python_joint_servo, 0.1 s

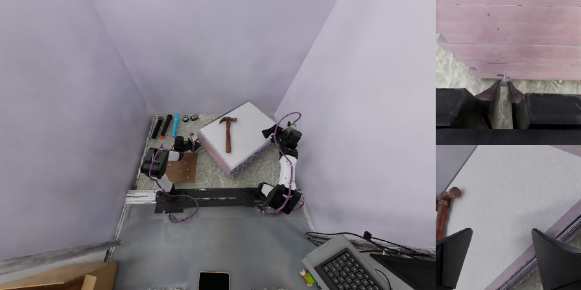R joints -24 62 51 -12 -31 21, 341 -351 252, 93 15 -33, -4 -85 -52, 87. L joints -12 99 34 39 38 18, 373 129 60, 57 -75 -33, -80 -60 -2, 10. Camera -170 18 977, 51 -3 -86, -2 -100 3
right.servo_j([-0.425, 1.085, 0.895, -0.214, -0.545, 0.365])
right.gripper.move(0.087)
left.servo_j([-0.202, 1.728, 0.600, 0.677, 0.666, 0.311])
left.gripper.move(0.010)

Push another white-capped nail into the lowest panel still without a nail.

left.servo_j([-0.208, 1.734, 0.606, 0.679, 0.662, 0.307])
left.gripper.move(0.003)
